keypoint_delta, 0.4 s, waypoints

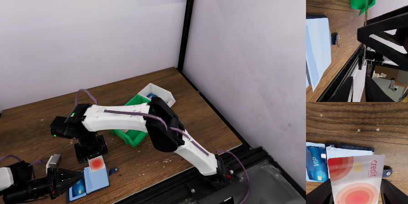R -226 616 291, -6 100 -4, 89 7 45, 53. L -268 612 222, 88 27 39, 24 -96 14, 12. Camera 707, 0 72 70, 100 0 0

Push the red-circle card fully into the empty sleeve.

R500501500505500502497499498 L518506513498494505502486508
